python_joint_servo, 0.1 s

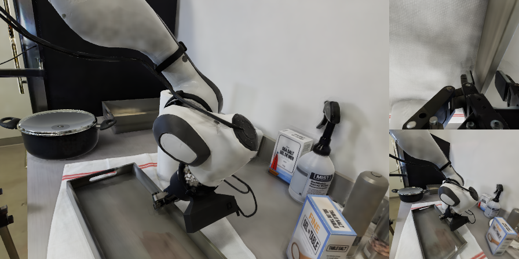R joints -12 49 -11 -95 39 116 -141, 564 -105 25, -13 56 -82, -99 -10 9, 34. Camera 337 -531 448, 54 75 -39, 83 -55 9
arm.servo_j([-0.209, 0.849, -0.185, -1.665, 0.685, 2.019, -2.452])
arm.gripper.move(0.034)

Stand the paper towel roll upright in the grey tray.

arm.servo_j([-0.209, 0.843, -0.188, -1.664, 0.681, 2.013, -2.449])
